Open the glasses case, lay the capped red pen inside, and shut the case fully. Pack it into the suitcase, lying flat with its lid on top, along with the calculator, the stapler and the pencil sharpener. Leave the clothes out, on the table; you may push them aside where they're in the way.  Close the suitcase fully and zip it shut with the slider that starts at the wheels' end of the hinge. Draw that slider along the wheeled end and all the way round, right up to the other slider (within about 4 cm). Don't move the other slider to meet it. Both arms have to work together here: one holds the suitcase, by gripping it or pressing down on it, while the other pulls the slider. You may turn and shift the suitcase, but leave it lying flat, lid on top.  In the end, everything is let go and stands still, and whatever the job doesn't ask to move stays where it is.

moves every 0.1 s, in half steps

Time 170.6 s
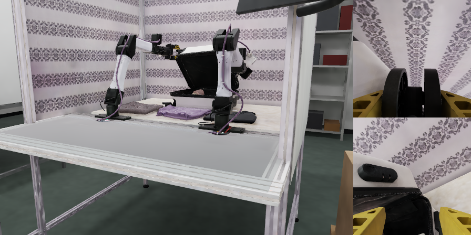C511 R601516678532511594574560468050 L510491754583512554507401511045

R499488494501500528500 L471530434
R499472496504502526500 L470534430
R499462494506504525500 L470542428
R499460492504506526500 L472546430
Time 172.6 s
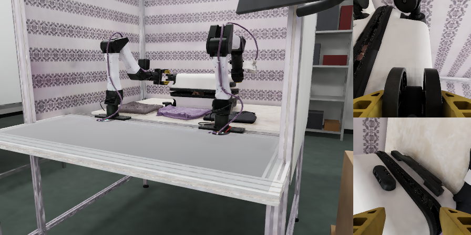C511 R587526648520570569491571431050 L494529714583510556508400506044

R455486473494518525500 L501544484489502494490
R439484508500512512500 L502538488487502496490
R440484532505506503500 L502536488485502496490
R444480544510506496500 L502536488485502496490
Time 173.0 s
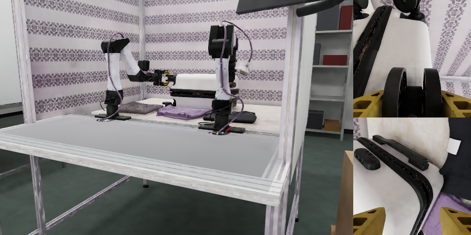C511 R575528645513576564482565426050 L493530713583508556507400504044

R451476547511510492500 L502536488485502496490
R457474548513510492500 L502536488483502497490
R456476552513512492500 L502532489484502499490
R460478553513514492500 L503524493486502498490
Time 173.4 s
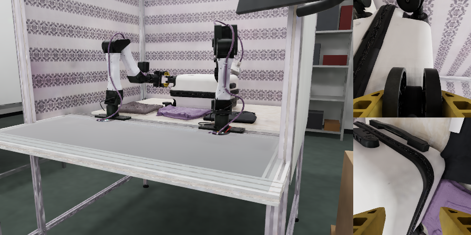C511 R564528647513576564482565426050 L493532712583508556507400505044

R458480555513512492500 L503520493488502498490
R478480548513512492500 L503518493488502500490
R485478547513512494500 L503518495490502500490
R485476547513510494500 L503518495488502500490
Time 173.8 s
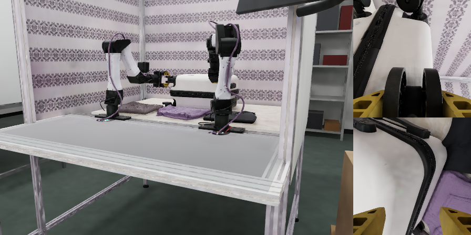C511 R558528649515576563481565426050 L493532712583507556505400505044

R480478548513508494500 L503518495488502502490
R481480546511506494500 L503518495490502502490
R485482543511506494500 L503518495490502502490
R489482542511506494500 L503516495490502502490
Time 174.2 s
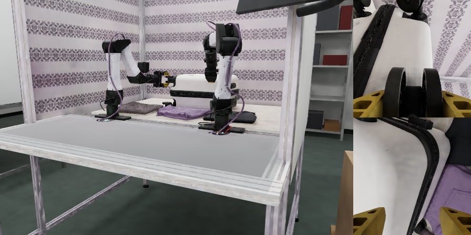C511 R554528651516576563480565427050 L493532712583507556505400506043

R486482541511504494500 L503516495490502502490
R486484541511504494500 L503516495490502502490
R484482541511504494500 L503516495492502501490
R490484538511504494500 L503516495492502501490
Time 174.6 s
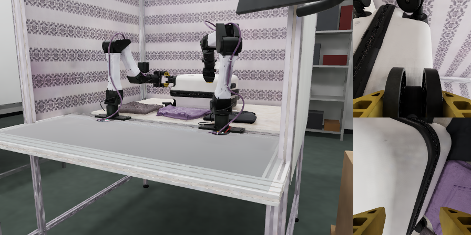C511 R551528652516576563480565427050 L493532712583507556505400506043

R496482537511504494500 L503516495492502501490
R502484534511504494500 L503516495492502501490
R502482536511504494500 L503514495492502503490
R500484535511504494500 L501514496492502503490
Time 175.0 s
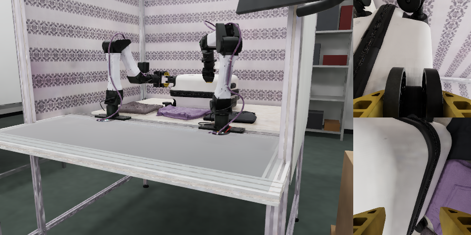C511 R551528652516576563480565427050 L493532713582507556504400507043

R500484535511502494500 L503514495494502503490
R499484533511502494500 L501514496494502503490
R498482527512502496500 L501514496494502503490
R497482521510500498500 L501514496494502503490
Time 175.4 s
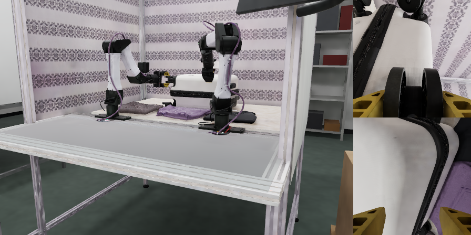C511 R551527655520574565481568429050 L493532713582507556504400507043

R498488512508500499500 L501514496494502503490
R499496506 L501514496494502503490
L501514496494502503490
R500504498 L501514496497502505490
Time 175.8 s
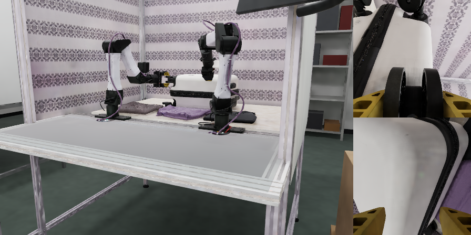C511 R551525657520571567481570432050 L493532713582507556504400508043

R499506496 L501514496497502505490
R499506496 L501514496
R499506496 L501514496
R499506496 L501514496
R499506496 L501514496
R499506496 L501514496497502505490
R499506496 L501514496
R506510511 L501514496497502505490
R510514525 L501512496
R515518540 L501514496
R516514548 L501514496497502505490
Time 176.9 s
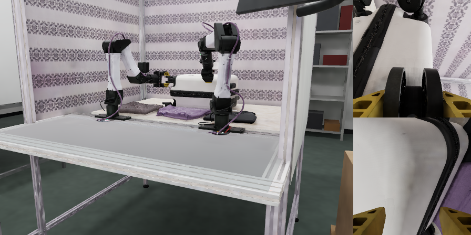C511 R552529659521573565482568429050 L493532713582507556504400508043

R519504554 L501514496497502505490
R515494556507498505500 L501514496
R512484549507496505500 L501510494497500505490
R512488538505494505500 L498506490497498505490
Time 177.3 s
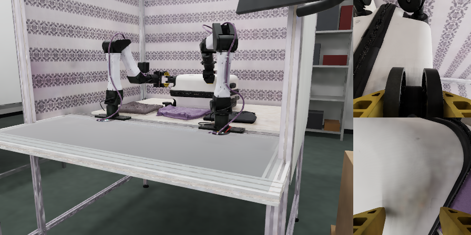C511 R554530665521573566482569430050 L493532713582508556504400508043

R515492530503492506500 L497506484497494505490
R516494526503490506500 L496508476497488505490
R518494525503486504500 L495506468499484504490
R518492525503484504500 L495506458499482504490
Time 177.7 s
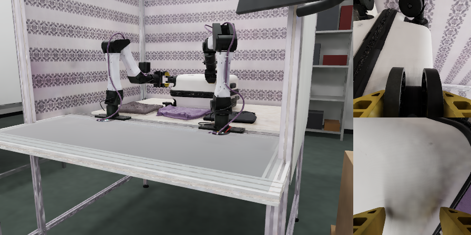C511 R556529667518573566484569429050 L493532712577508563503400509043

R525490528503484504500 L495506448499480504490
R528490532503484504500 L498506441501478506490
R526490532505484503500 L498506441501476506490
R500500500500500500500 L500500500500500500490
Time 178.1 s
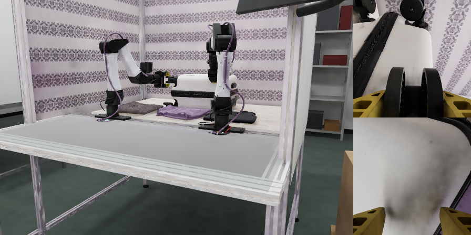C511 R560529669514574566488568427050 L494532707569508572502401510043

R500500500500500500500 L500500500
L503498506502510500490
L503498506502506502490
L501498506502506502490
L501498506502506502490
L501498506502506502490
L501498506502506502490
L501498506502506502490
R503498504503500506500 L502498502
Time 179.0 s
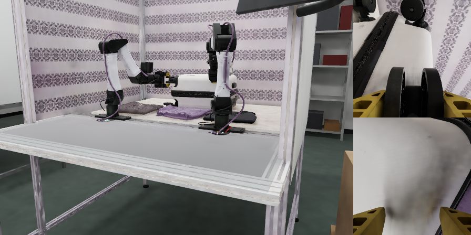C511 R559529669514573566488568428050 L494532707569509572501401511043

R504496512505498507500 L502498498502504502490
R509496515505496505500 L503498491502500502490
R513494516505496503500 L504498485502498502490
R513494520505494503500 L504498477502494502490
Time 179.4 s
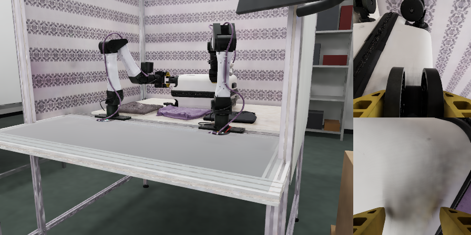C511 R560529669511574567487568428050 L494532707568509573501401511043

R516492524504492501500 L503498471502492502490
R521492529504490499500 L506500461502494502490
R524490533506488497500 L508500452502496502490
R524490533505488495500 L510500448502496502490
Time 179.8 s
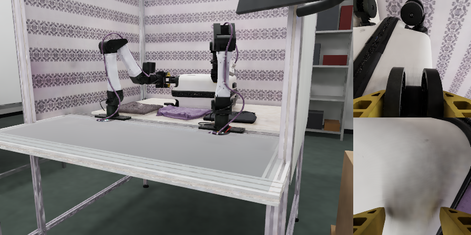C511 R563529670508574567487567427050 L494532705561508579500401510044

R523492531505486495500 L511500443502498502490
R500500500500500500500 L500500500500500500490
R500500500500500500500 L500500500
L500500512
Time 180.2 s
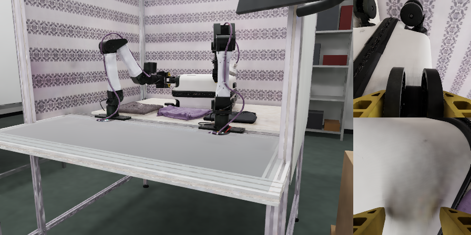C511 R564529671507574567488567427050 L494532703558508581500400510044

L500498512
L500498512
L500498510
L500498510
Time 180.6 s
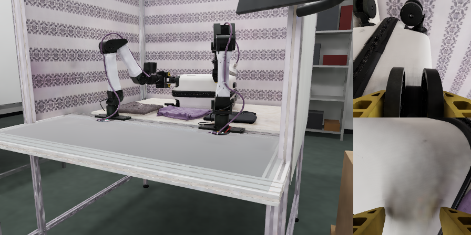C511 R564529671507574567488567427050 L494532704558508581499401510044

L500498510
L500498510
R503498504501500496500 L501498506
R503496508505500491500 L500498502500502500490
R508496513505498491500 L499498496500500500490
R513494516505496493500 L501498492500498502490
R515494520505494493500 L500498486500494500490
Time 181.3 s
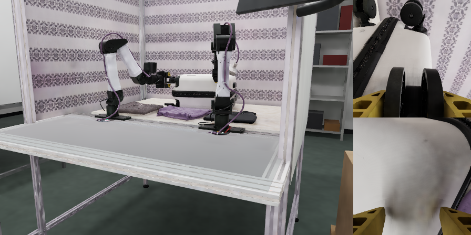C511 R564529671507574567489567427050 L494532703557508582500401510044

R516492526505492493500 L499498480500492500490
R519492527505490495500 L498500478500490500490
R519490529506490497500 L500498476500492500490
R519490529506490497500 L500500476500492500490
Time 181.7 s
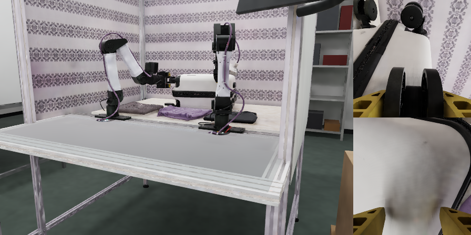C511 R565529672507574567491567426050 L494532702553508584499400510044

R517490530506490497500 L502500473500492500490
R515490530506488497500 L502500473500492500490
R515490530506488499500 L504498473502494500490
R515490530506488499500 L506498473502494500490
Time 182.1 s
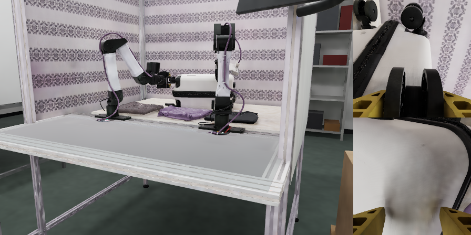C511 R567529674506574567493567426050 L494532700547508588499401510044

R515490532506488499500 L506498473502494500490
R515490532506486497500 L508498472502494502490
R500500500500500500500 L500500500500500500490
R500500500500500500500 L500500500
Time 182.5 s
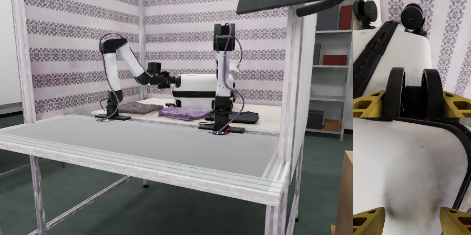C511 R568529675504574567495567426050 L494532698544508590498400510044

L498500511
L498500511
L500500510
L500500510
L499500508
L499500508
L499500508
R502496510504500499500 L496500499
R503490520508498497500 L490498489
R506490523508496497500 L491498485500498500490
R508490525508494497500 L493500481500494500490
R511490531508492497500 L494500475500490500490
R514490536508488497500 L495498468500486500490
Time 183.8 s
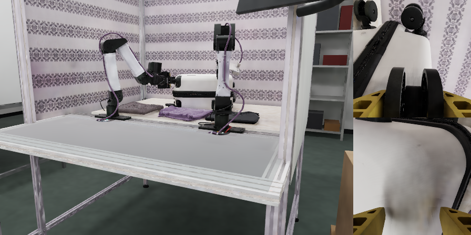C511 R569529675504574567495567426050 L494532697542508590498401510044

R500500500500500500500 L500500500500500500490
R500500500 L500500500
L501500504
L503500504
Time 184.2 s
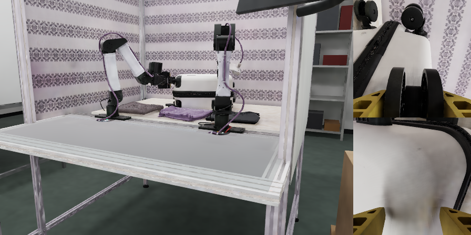C511 R570529676504574567495567426050 L494532697540508591498401510044

L503500504
L503500504
L503500504
hold
L503500504
R501498506504496497500 L502498502500502500504
R502494512506492497500 L502496498
R505494517506490497500 L501494494500498500500
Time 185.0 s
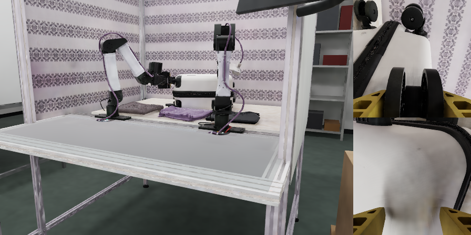C511 R570529676504574567495567426050 L494532697540508591498401510044

R504492524506488497500 L502492489502496502500
R505492530506488499500 L502490486502494502500
R508490535506486499500 L501488484502492502500
R508490539506486499500 L501488482502490502500
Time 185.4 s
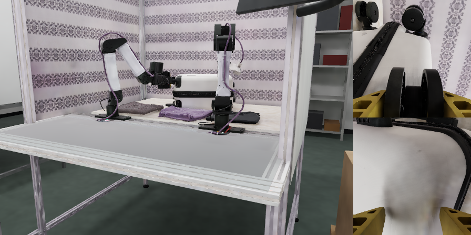C511 R571529676503574567496567426050 L494532696537509592497401511044

R508490539506486499500 L503488481504490501500
R506490537506486499500 L503488481505492503500
R500500500500500500500 L500500500500500500500
L500500500
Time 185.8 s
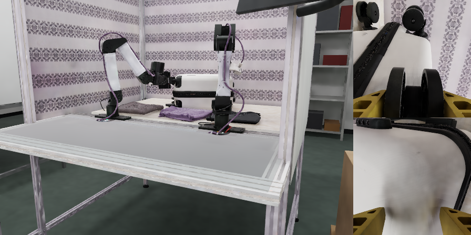C511 R571529677502574567497567426050 L494532695535509593497401511044

L498500511
L500500510
L499500508
L499500508
L499500508
L499500508
L499500508
R504498501502494500500 L499500506
R509498503504490499500 L498500502500498500500
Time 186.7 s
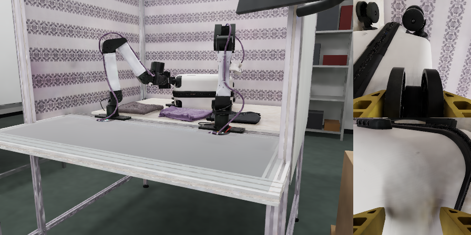C511 R571529677502574568497568426050 L494532695535509593497401511044

R511496504504490499500 L497500496502496500500
R517494505504488499500 L497500492502492502500
R520492509504488499500 L498498486502486502500
R518492513504486499500 L497498480502484502500
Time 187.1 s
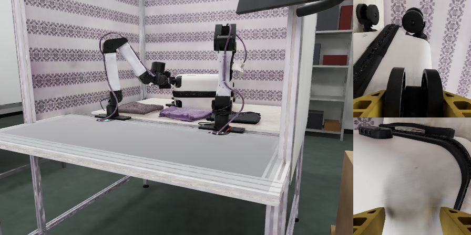C511 R575530677502574568498568426050 L494532695531509595496401511044

R507492519504484499500 L498498476502482502500
R500500500500500500500 L500500500500500500500
R500500500
L500500510
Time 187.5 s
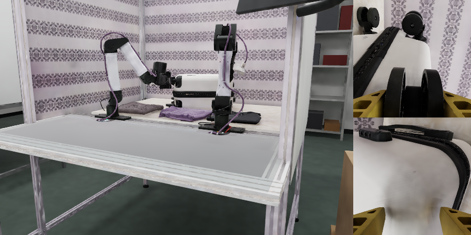C511 R576530676502574568499568427050 L494532694528509596496401510044

L500500510
L500500510
L500500510
L500500510
L499500508
L499500508
R492498501502496500500 L500500510500504500525
R484496503 L498500511500504500525
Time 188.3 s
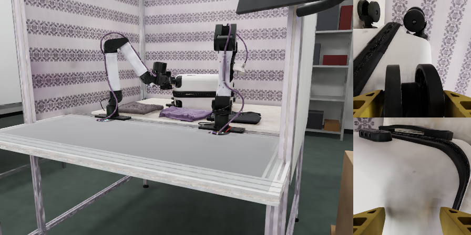C511 R576530676502573568498568427050 L496533693532509594490401513060

R478494504504494501500 L490498512504500510516
R472492505504494501500 L481496517509494517500
R472492505504494501500 L482492515509494517500
R475492506502492502500 L480490515509494517500
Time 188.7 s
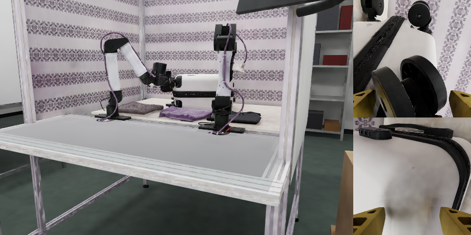C511 R575530676502573568498568427050 L496534693535511593490402515068

R479492506502492502500 L463488522511498516500
R481492507502494502500 L448486527511504516500
R481492507502494502500 L432480531515508516500
R483492505502492502500 L429470534516510514500
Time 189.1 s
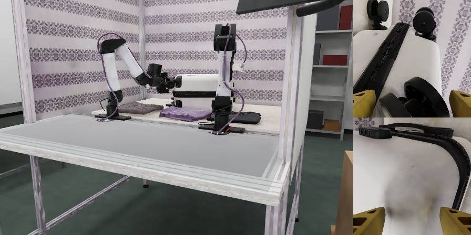C511 R574529676503573568498568427050 L489537696538513591493402517069

R483492505502492502500 L434468539519516515500
R487492504502494502500 L443464546521522515500
R491492506502494502500 L466464562521522515500
R495494505 L492466572521522515500
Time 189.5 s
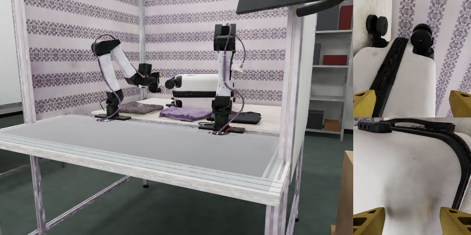C511 R573529676501573568499568427050 L480536703543514589494402518069

R499494504 L509466557523518515500
R501492504 L523456565524516512500
R503494504 L525442577528514508500
R505494503 L517436576530508507500
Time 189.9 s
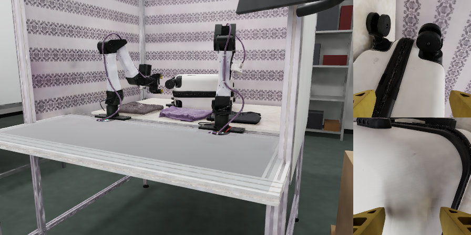C511 R572529676499573568499568427050 L482540712551518584498402522069

R505494503 L513440579530506507500
R505494503 L512444575530506509500
R505494503 L509446580530504509500
R505496503 L502446561530502509500
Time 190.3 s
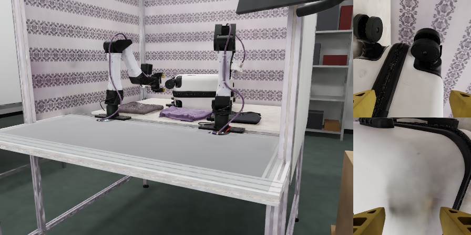C511 R572529677499572569500569428050 L485539723555517581497402522069

R506500501 L500446551530500509500
R504502501 L500446549530500511500
R504504499 L497448553530498511500
R504504499 L494450552530496511500
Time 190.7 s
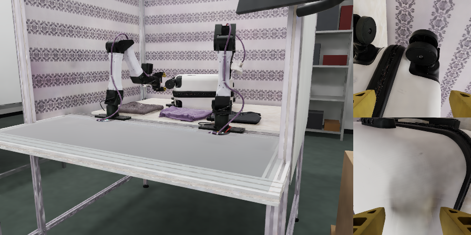C511 R572528677499572569500569428050 L486538728558516580497402521069

R504504499 L491454546528496512500
R504502499 L493454544528496512500
R502502500 L491454544528494512500
L491456544528494512500
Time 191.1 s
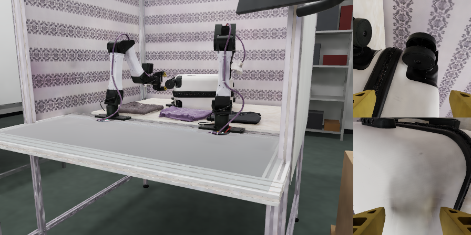C511 R572528677499572569500569428050 L487537731559515579497402521069

L489458542528494512500
L488458536526494512500
L487456533528492512500
L486456529528492512500
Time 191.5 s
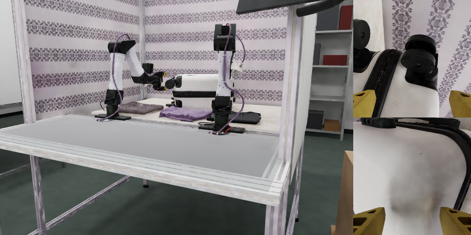C511 R572528677499572569500569428050 L488537732560515579497402521069

L486458527527492514500
L486458527527492514500
L486458527527492514500
L486464525524492512500
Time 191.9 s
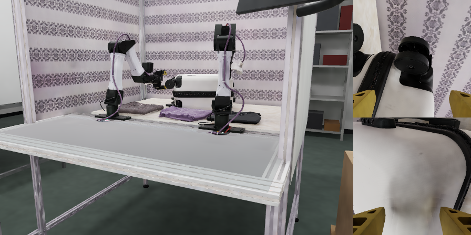C511 R572528677499572569500569428050 L487534734560512579498401516069

L486476516520492511500
L491486510516494510500
L493492507509496507500
L495496505505496505500
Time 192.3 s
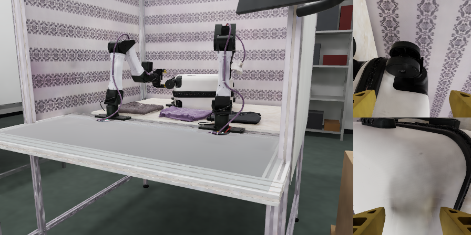C511 R572528677499572569500569428050 L487532735558509581502400510069

L497500505
hold
hold
hold
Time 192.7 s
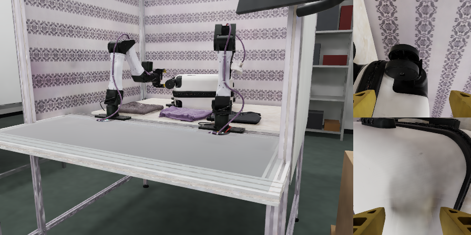C511 R572528677499572569500569428050 L486532736557509582503400508069

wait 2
L509500515
L517496530498500498500
L523496541
L523504543496498499500
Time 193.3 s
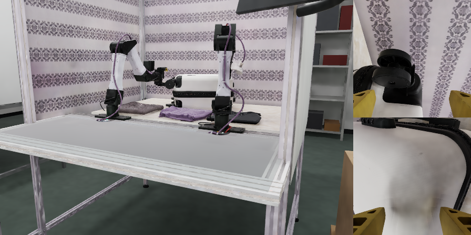C511 R572528677499572569500569428050 L489529741557505582501400505069

L523514539492498501500
L522524535490498502500
L522526533490498502500
L523528531488500502500
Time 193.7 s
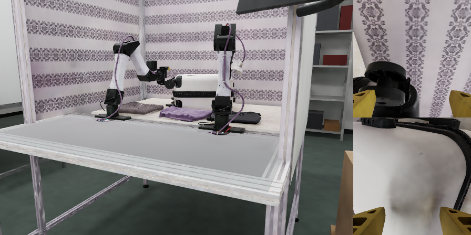C511 R572528677499572569500569428050 L493528747556504583500400504069

L525528530488500504500
L527524530488502504500
L527520528490502502500
L528516522492504501500
